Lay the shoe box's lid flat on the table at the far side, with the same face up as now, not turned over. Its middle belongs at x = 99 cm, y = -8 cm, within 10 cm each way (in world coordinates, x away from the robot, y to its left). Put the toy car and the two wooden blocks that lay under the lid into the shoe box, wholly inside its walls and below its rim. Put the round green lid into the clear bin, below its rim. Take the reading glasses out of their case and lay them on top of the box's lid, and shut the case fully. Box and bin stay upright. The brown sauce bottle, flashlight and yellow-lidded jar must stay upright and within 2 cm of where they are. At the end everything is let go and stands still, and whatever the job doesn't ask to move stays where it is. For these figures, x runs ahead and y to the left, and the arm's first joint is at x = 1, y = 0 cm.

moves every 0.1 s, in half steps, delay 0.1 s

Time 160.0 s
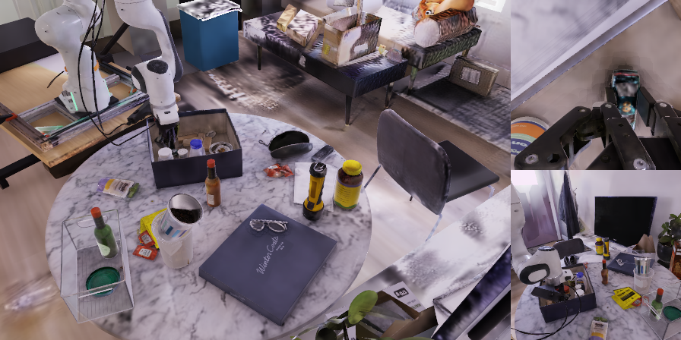C540 R422736560498600502540499592035e389570587

R515508487496500496505
R509508493
R504506496
hold
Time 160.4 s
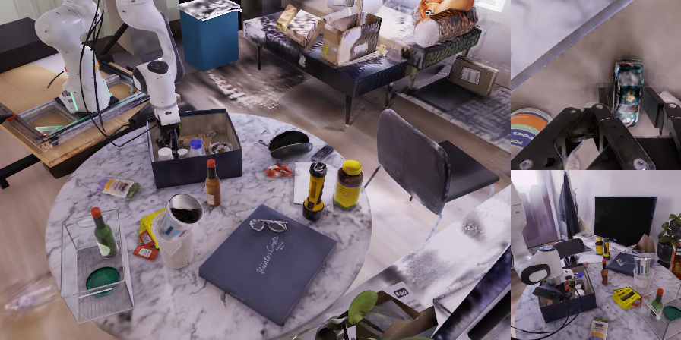C540 R423737558500600500540500592040e390571586

hold
hold
hold
R500496502
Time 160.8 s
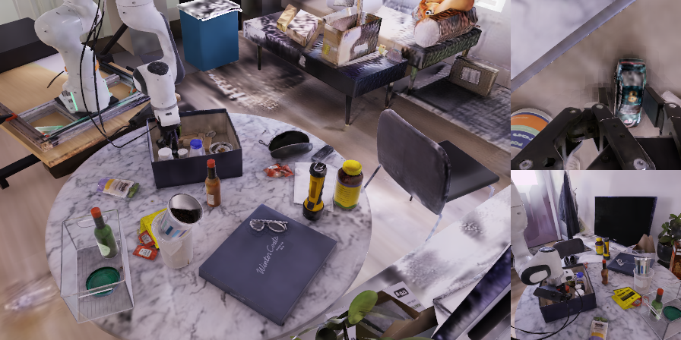C540 R423737558500600500540500592040e390571586

R500496502
R500496502
R500496502
R500496502
R500496502
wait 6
R498500504
R496500504
R496468504
R496436502
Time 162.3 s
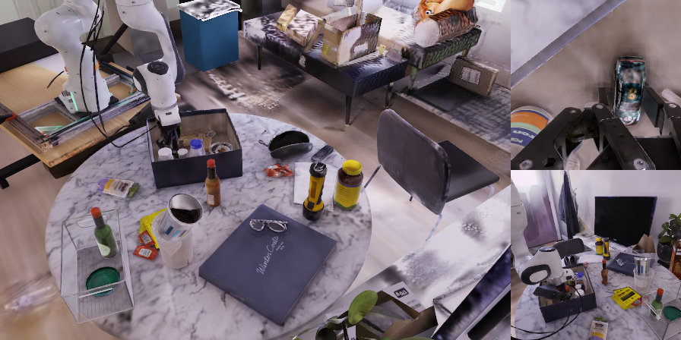C540 R424736558500600500540500592040e388569587

R498392504
R498358506
R503340510
R507334517502498498500
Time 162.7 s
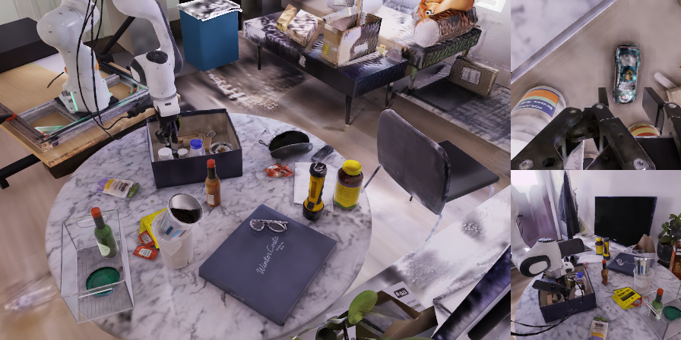C540 R425721556500600499538501592040e378561594

R535352518500494494505
R563374514499490488505
R581418512497488488508
R590456504495486490505
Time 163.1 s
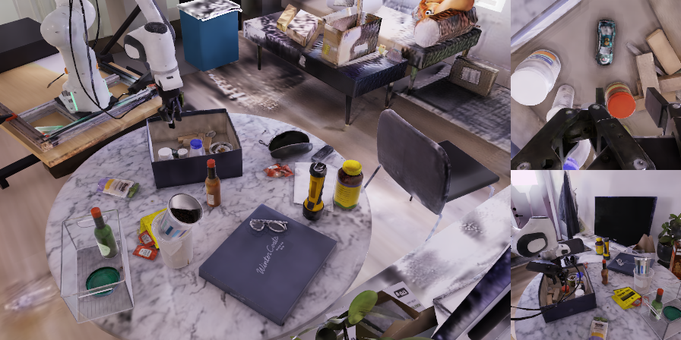C540 R433700559507600500534498594046e362553599

R596484497495486492500
R573500493494488496500
R579510489494488496500
R589516486494486494500
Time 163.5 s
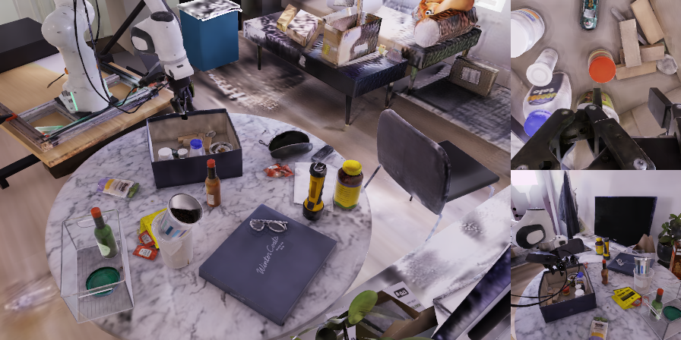C540 R444696561512599499528497596050e362553600

R605516485493484489500
R587518484495488492500
R589520484493488491509
R595520485493486491509
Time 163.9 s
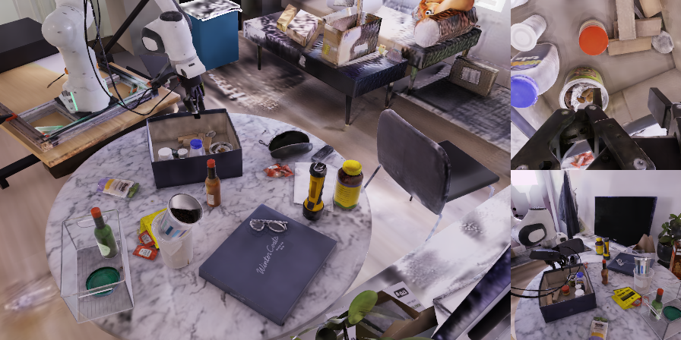C540 R455696562517598499522497598053e368555601

R607518483493484489506
R585518484495488492500
R590520480495488492505
R594520478493488489505
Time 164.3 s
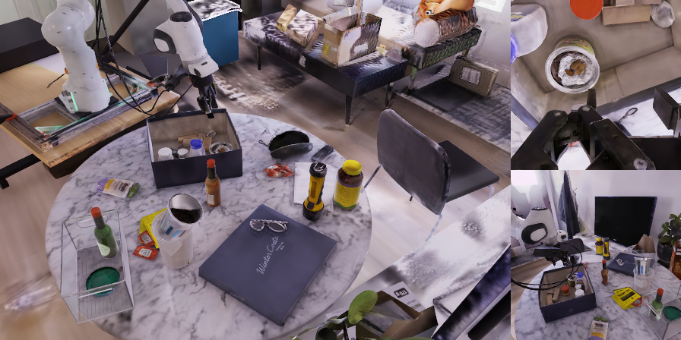C540 R467696563522597499515497599061e374557601

R606518479493486487500
R586520480495490492500
R589522482497488492505
R596522481497488490505
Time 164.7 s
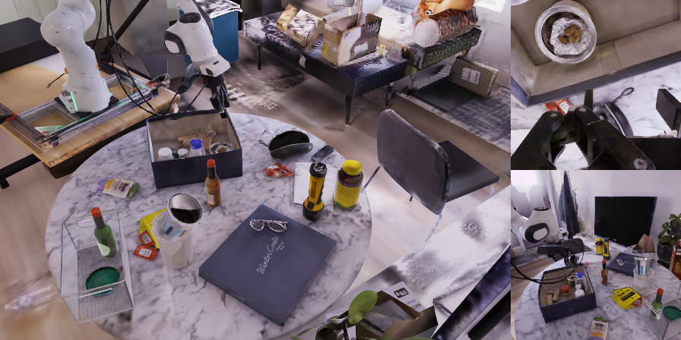C540 R478696563528596499509498600065e380561600

R607522483497486486500
R585524482497488490500
R589526482497488490505
R595526483497488490505
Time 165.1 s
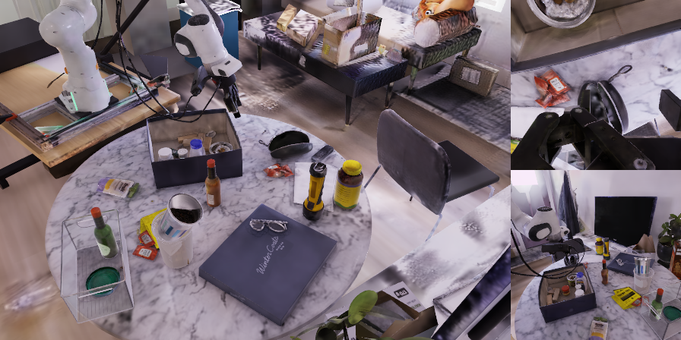C540 R490695563533594501502498600070e386564598

R609524486499486486500
R587524484499490490500
R591526484499488488505
R595528485499488488505
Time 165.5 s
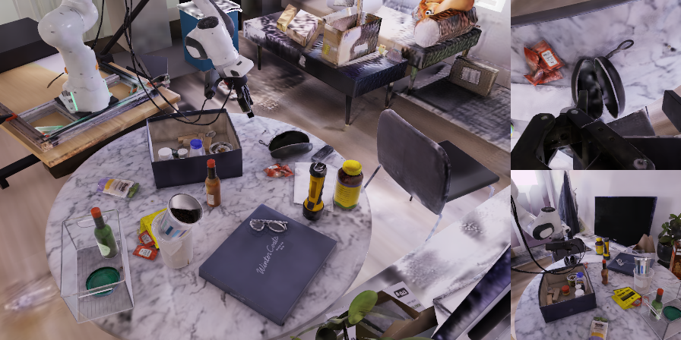C540 R501695563538592504495498600076e391569596

R609526488499486486500
R587526486499490490500
R591528486501488488504
R597530487501488488500
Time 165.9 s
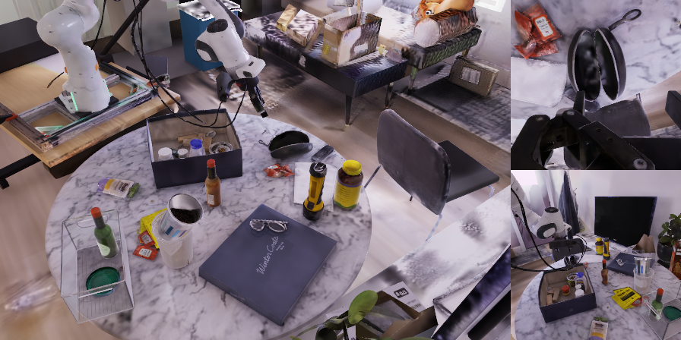C540 R513695564543590506489499599079e396574593

R607528487501486486500
R587530486501490490500
R587540488503488490505
R587548490503488490505
